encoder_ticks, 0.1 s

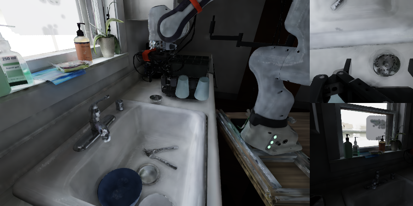R joints 30 -2 -57 -134 -5 132 89, 444 -236 159, -3 -3 -100, 93 -37 -1, 88. Camera 457 510 433, 1 -88 -47, -100 -1 0
2391,2023,1397,529,1991,3555,3062,88

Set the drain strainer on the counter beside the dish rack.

2391,2026,1397,531,1994,3557,3059,88
